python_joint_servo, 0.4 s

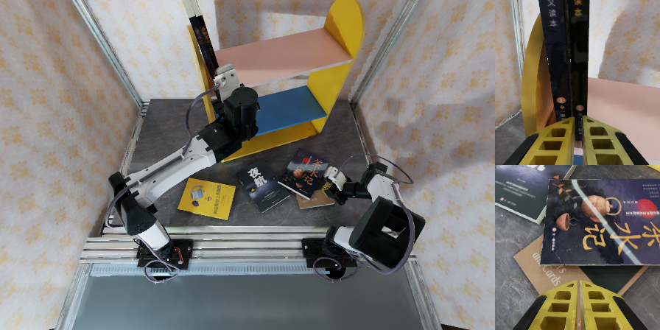R joints -33 74 37 -52 -42 -89, 212 -310 70, 36 55 -75, 83 -55 -1, 0. L joints -49 98 98 -1 -74 -10, 384 70 436, 93 38 0, 37 -92 15, 5. Camera -112 1 854, 48 0 -87, -1 -100 0
right.servo_j([-0.583, 1.292, 0.641, -0.914, -0.726, -1.559])
right.gripper.move(0.000)
left.servo_j([-0.851, 1.705, 1.706, -0.014, -1.299, -0.167])
left.gripper.move(0.005)

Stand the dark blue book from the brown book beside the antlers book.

left.servo_j([-0.923, 1.694, 1.836, -0.485, -1.272, -0.473])
left.gripper.move(0.020)
